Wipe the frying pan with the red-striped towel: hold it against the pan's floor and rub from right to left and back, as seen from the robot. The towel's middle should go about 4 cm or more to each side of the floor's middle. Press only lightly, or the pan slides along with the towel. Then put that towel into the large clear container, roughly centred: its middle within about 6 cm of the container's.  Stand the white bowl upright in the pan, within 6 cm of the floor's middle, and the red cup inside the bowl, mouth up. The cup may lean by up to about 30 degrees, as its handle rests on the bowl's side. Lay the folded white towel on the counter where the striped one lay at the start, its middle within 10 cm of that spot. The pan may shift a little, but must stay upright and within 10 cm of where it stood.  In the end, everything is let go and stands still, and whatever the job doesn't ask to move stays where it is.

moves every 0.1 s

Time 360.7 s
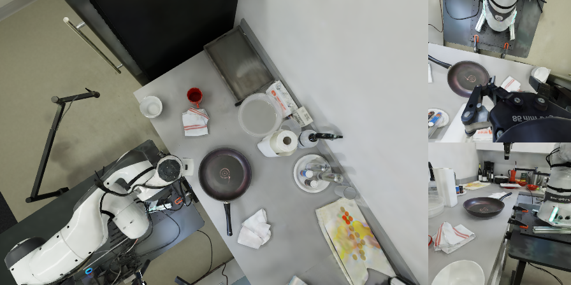C586 R457770247485599504432487572088e375685169

R503508509500504500500
R506516518499509499500
R510525528499514498500
R511530535498516499500
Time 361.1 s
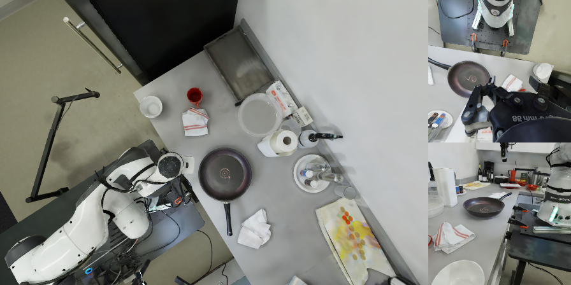C586 R458774251487599504438488577088e378683172

R512533538498518499500
R513533539498518499500
R514533539498519499500
R514532539498519499500
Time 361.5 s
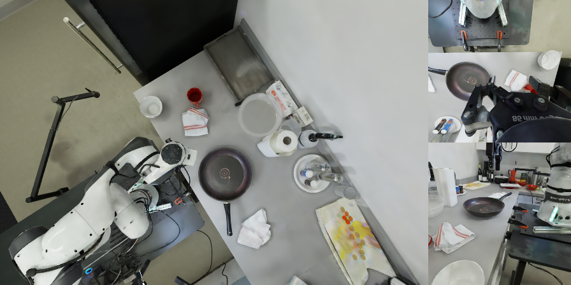C586 R461784261490599504451491587088e386676181

R515531539499519500500
R517530540499519500500
R518530540499519500500
R518530541499519500500
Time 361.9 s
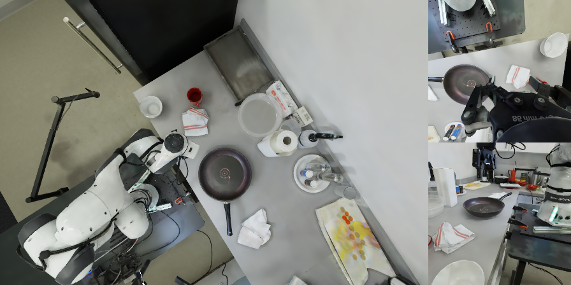C586 R465793271492600504467494594088e396672192

R518531542499519500500
R518531542499519500500
R518531542498519500500
R519532541498519499500
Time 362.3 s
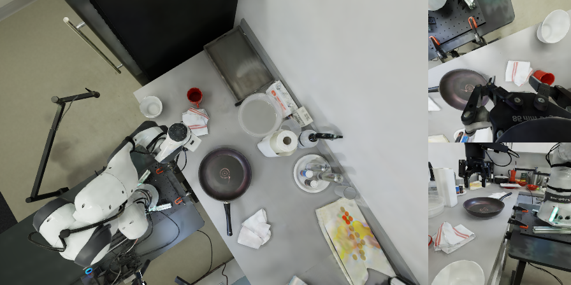C586 R468802281494600504485495599088e408670203

R520532541498519499500
R519533541498518499500
R519533541498518499500
R520533542498518498500
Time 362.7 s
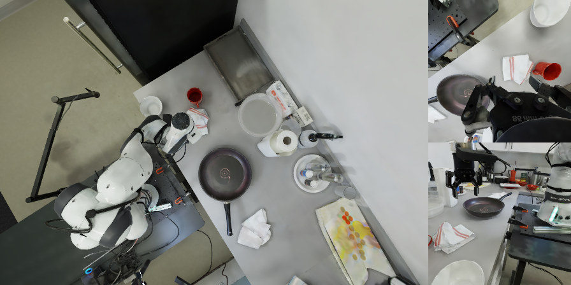C586 R472811291496600502503498600088e421672214

R520533542499518498500
R519533542499518499500
R514525533500513499500
R513522530500512499500
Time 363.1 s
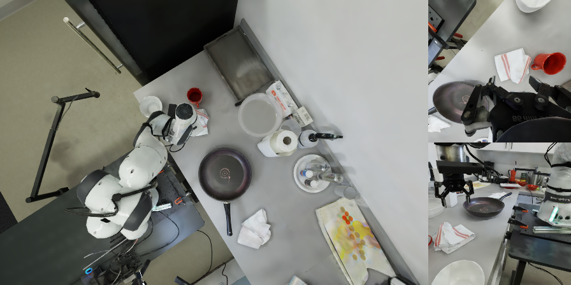C586 R475820301498600501519499598088e434677223

R513519527499511499500
R513516525499511498500
R512514522500509498500
R511513519500507498500
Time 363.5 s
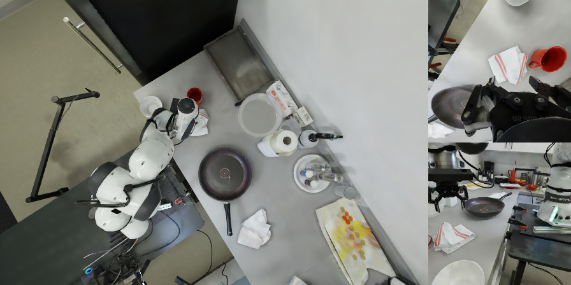C586 R477825307498600501528500596088e439681228

R510511516500506498500
R510509514500505498500
R509507513500505498500
R509507512500505498500
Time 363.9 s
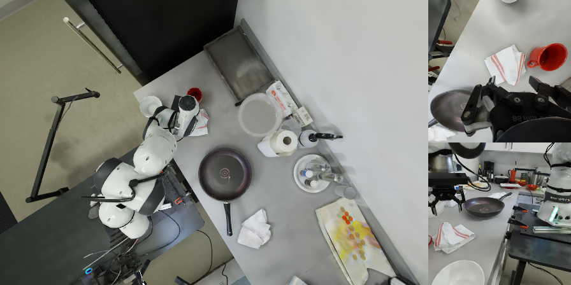C586 R478827309498600500533500595088e441683231

R509507512500505498500
R508506511500504498500
R508505509500503498500
R507503507
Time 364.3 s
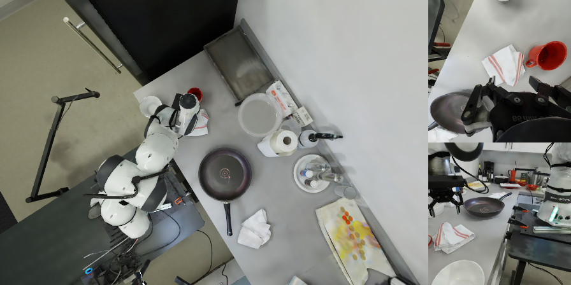C586 R478829311499600500536501593088e443685233

R507501505
R506500504
R506499503
R505500503
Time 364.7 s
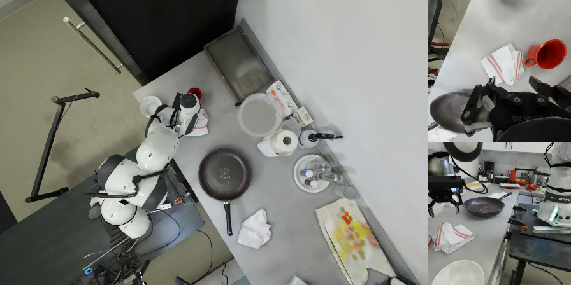C586 R480829312500600500536500593088e443685234

R503500502
R501501502
R500501501
hold
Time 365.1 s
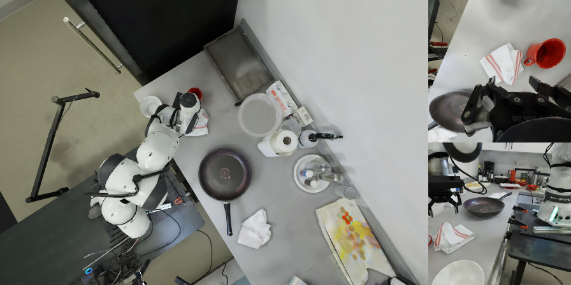C586 R480829313500600500537500593088e443686234

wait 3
R499512501503499499500
R499525502506498498500
R497539502508497498500
R494546500509497498500
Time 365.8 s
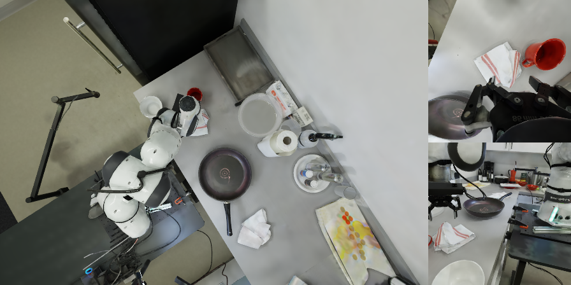C586 R481836315503600506534493594088e445688237

R494537499507498498500
R495532499505499499500
R496525500503499499500
R498521501
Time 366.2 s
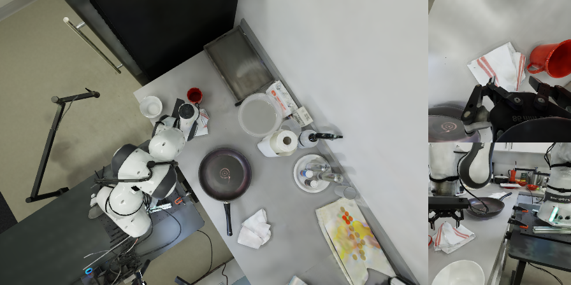C586 R479846315504599512533488594088e449694242

R499518501
R500513502
R501511503
R502509503
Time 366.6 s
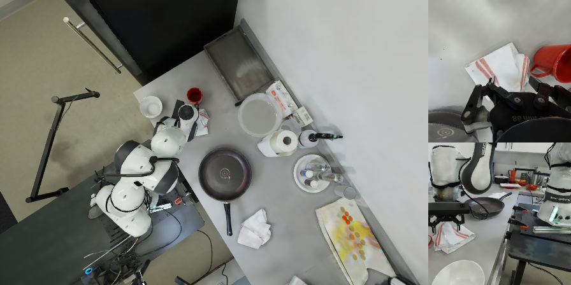C586 R479851315504599512532487594088e450697245

R502509503
R502510503
R502510502
R501510502
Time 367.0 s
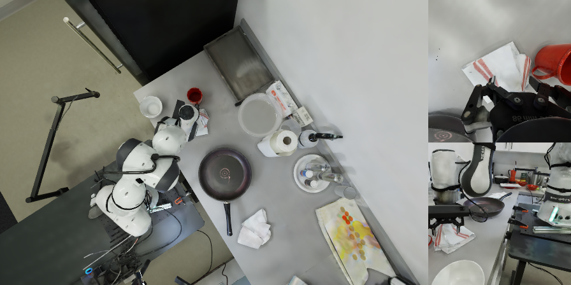C586 R479853315504599512532487594088e450699247

R501507502
R501504502
R501502501
hold
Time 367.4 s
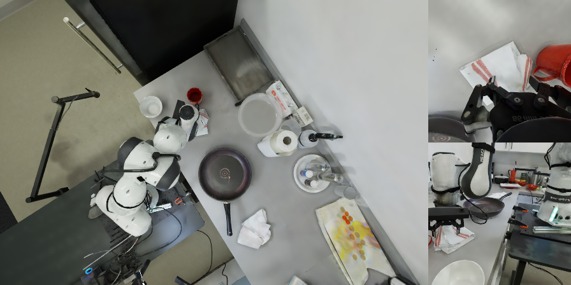C586 R479855316504599512532487594088e451700248

hold
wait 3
R500500500501500500460
R500500500501500500460
R500500500501500500460
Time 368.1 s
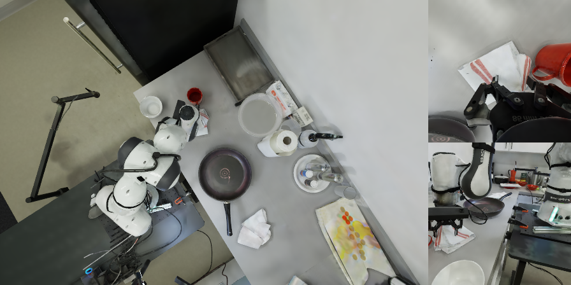C586 R480855316505599513532486594069e451700248

R499500499500500500460
R499500499500500500460
R499500498500500500460
R499500498500500500460
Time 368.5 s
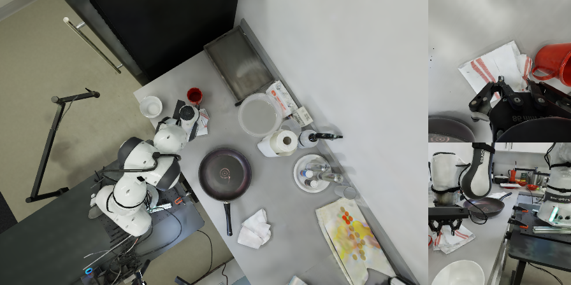C586 R480855316505599513532486594048e451700248

R499500498500500500460
R499500498500500500460
R499500498
R499500498
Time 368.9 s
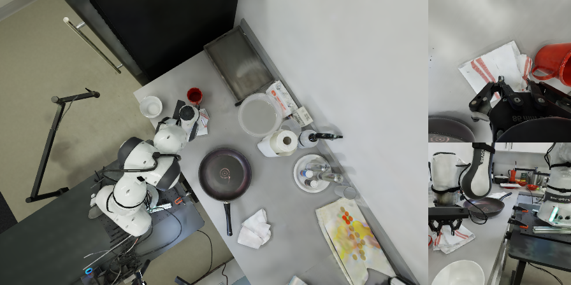C586 R480855316505599513532486594047e451700248

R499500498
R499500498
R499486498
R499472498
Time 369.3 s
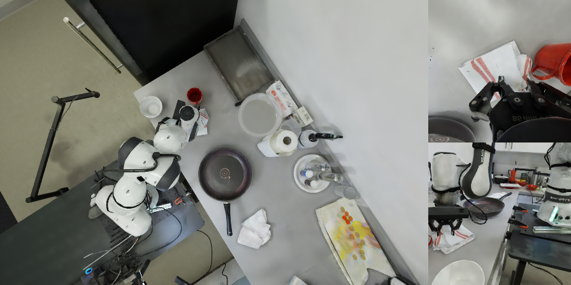C586 R480854316505599514532485594046e450699247

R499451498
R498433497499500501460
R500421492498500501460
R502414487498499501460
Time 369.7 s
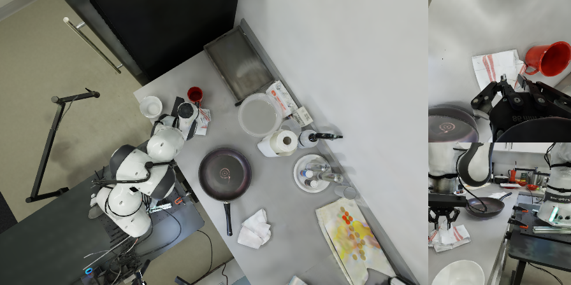C586 R480840317505599515534485593032e447691240

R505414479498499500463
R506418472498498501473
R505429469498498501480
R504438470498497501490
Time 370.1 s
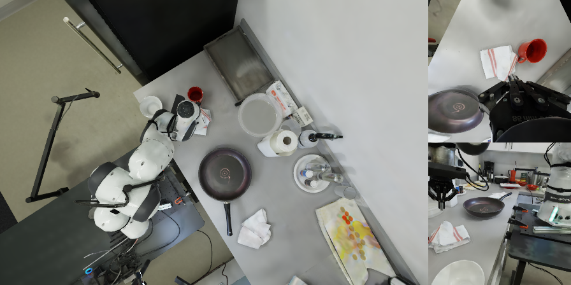C586 R484818312506599514535485593000e437680227

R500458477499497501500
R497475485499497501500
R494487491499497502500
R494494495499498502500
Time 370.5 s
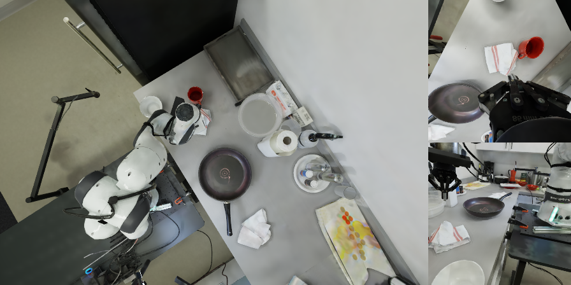C586 R484811308507599514534485593000e431676221

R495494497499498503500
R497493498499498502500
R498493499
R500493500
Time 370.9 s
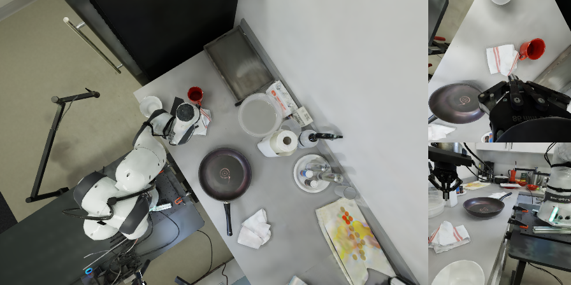C586 R483811308505599513533486593000e431675220

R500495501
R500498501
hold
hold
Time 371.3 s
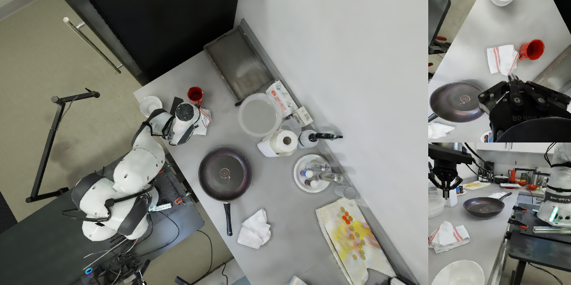C586 R483809307505599513532486594000e430675220

R501501501
R501501501
R501501501
R501501501
R501501501
R501501501
R501501501
R501514506498505501523
R502526511496509502523
R503538516495515503540
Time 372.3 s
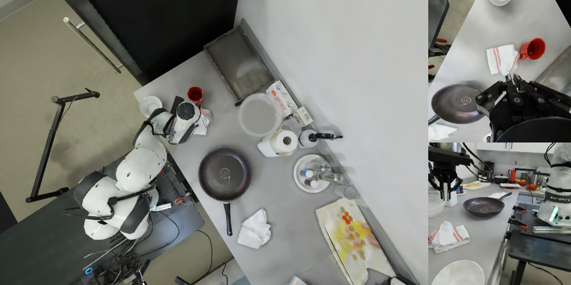C586 R483812308504599511537488592018e432677222

R504547520493517503535
R505551522493519503540
R506553523492520503540
R507553521493517502540
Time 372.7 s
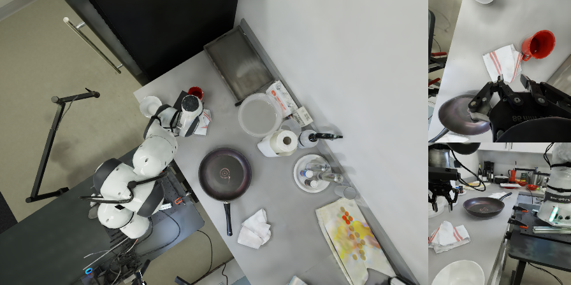C586 R483825313500600504553496585056e442684232

R507553519494514501537
R506554514496510500528
R505551510497506498518
R505539507499503497509
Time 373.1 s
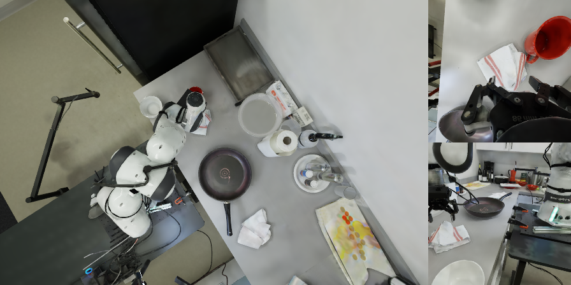C586 R484840315497600499560502580088e448692241

R505534508500502497500
R504529507501502496500
R504526507501501496500
R503523506501501496500
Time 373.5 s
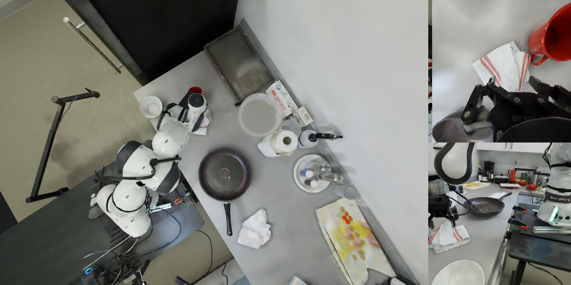C586 R484848315497600498561503579088e451697245

R502519506502501496500
R503516506502501496500
R503514506502501496500
R502513505501501496500
